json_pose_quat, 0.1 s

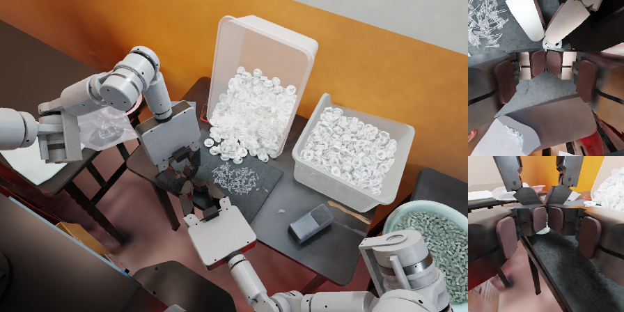R 411 92 41, 52 84 -19, 84 -53 -6, 12. L 420 116 34, -3 -12 -99, -91 42 -2, 13. Camera 75 -252 932, 47 26 -85, 49 -87 0
{"right": {"position": [0.411, 0.092, 0.041], "rotation": [0.329, -0.684, -0.354, -0.547], "gripper": 0.012}, "left": {"position": [0.420, 0.116, 0.034], "rotation": [0.046, 0.539, -0.840, 0.041], "gripper": 0.013}}

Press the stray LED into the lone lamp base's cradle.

{"right": {"position": [0.410, 0.092, 0.039], "rotation": [0.331, -0.686, -0.356, -0.542]}, "left": {"position": [0.421, 0.117, 0.029], "rotation": [0.046, 0.540, -0.839, 0.041], "gripper": 0.012}}
